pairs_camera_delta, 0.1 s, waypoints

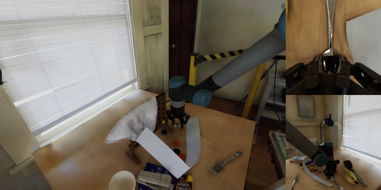R 206 172 822, 15 82 55, 83 20 -52, 38. Camera 581, -10 -87 -48

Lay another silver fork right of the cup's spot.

position x=+4 y=-47 z=-34 rotation rx=-0.2 ry=-0.3 rz=-0.3 grip=-38
